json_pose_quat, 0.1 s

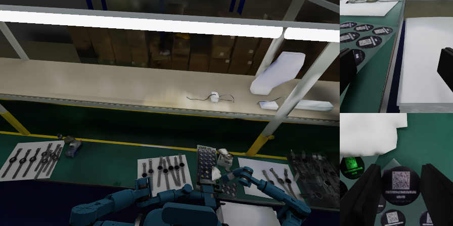R 490 -358 57, 26 15 -95, 51 -86 0, 32. L 345 -317 15, 10 -96 -27, -99 -10 -1, 72. Camera -73 59 1272, 70 5 -71, 9 -100 3
{"right": {"position": [0.490, -0.358, 0.057], "rotation": [0.038, -0.953, -0.260, -0.148], "gripper": 0.032}, "left": {"position": [0.345, -0.317, 0.015], "rotation": [0.404, 0.590, -0.535, 0.450], "gripper": 0.072}}

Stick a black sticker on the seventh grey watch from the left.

{"right": {"position": [0.502, -0.296, 0.063], "rotation": [0.044, -0.948, -0.272, -0.158], "gripper": 0.021}, "left": {"position": [0.344, -0.315, 0.011], "rotation": [0.403, 0.592, -0.538, 0.445]}}
